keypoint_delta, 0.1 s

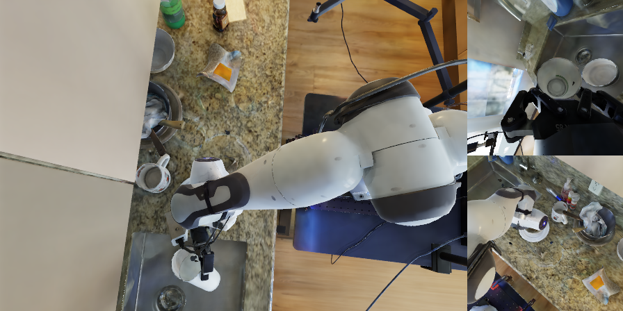R -94 879 -194, -8 44 -90, -34 83 44, 81. Camera 1181, 0 99 16, 100 0 0

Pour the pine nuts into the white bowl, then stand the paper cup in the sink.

R484531454520518502487508511
